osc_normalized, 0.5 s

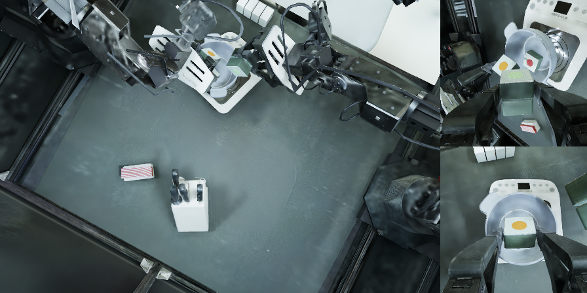R -56 -117 142, -59 23 -77, 29 96 6, 37. L -73 -33 187, -6 -72 -69, 4 69 -72, 36. Camera 152 27 778, -8 -4 -100, -47 88 0

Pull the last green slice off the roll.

[0.003, 0.020, -0.252, -0.025, 0.043, -0.006, 1.00, -0.001, -0.085, 0.046, -0.062, -0.060, -0.041, 1.00]
